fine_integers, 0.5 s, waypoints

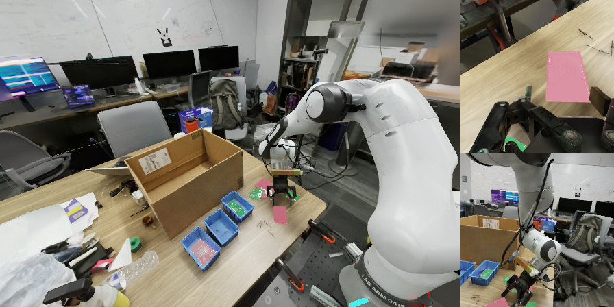R 375 -102 14, -59 54 -60, 69 73 -2, 75. Camera 99 395 738, 65 -47 -59, -62 -79 -5
37518,-10189,1426,-8412,-20824,-3924,7535

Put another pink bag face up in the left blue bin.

37822,-9025,1164,-8396,-20441,-4325,7574
